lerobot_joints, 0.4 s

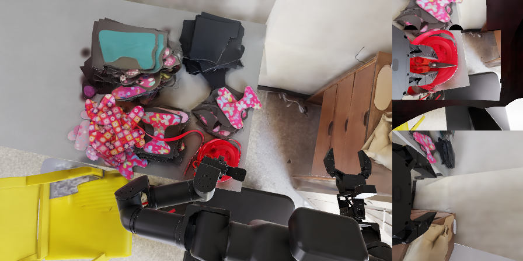R joints 49 -9 -6 -147 -10 16 3, 381 -234 239, 96 14 -24, 14 -99 -1, 108. L joints 7 65 -44 -144 -42 58 -64, 215 213 36, 13 -9 -99, -98 13 -14, 42. Camera 152 300 1303, 16 4 -99, 20 -98 0
{"right_j1.pos": 48.6, "right_j2.pos": -9.4, "right_j3.pos": -5.6, "right_j4.pos": -147.0, "right_j5.pos": -10.4, "right_j6.pos": 16.3, "right_j7.pos": 3.0, "right_grip.pos": 100, "left_j1.pos": 7.2, "left_j2.pos": 65.4, "left_j3.pos": -44.3, "left_j4.pos": -144.4, "left_j5.pos": -41.9, "left_j6.pos": 57.6, "left_j7.pos": -64.5, "left_grip.pos": 39}

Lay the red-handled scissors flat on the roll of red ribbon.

{"right_j1.pos": 48.6, "right_j2.pos": -9.4, "right_j3.pos": -5.6, "right_j4.pos": -147.0, "right_j5.pos": -10.4, "right_j6.pos": 16.3, "right_j7.pos": 3.0, "right_grip.pos": 100, "left_j1.pos": 24.1, "left_j2.pos": 77.6, "left_j3.pos": -16.0, "left_j4.pos": -151.9, "left_j5.pos": -15.5, "left_j6.pos": 54.5, "left_j7.pos": -53.5, "left_grip.pos": 65}
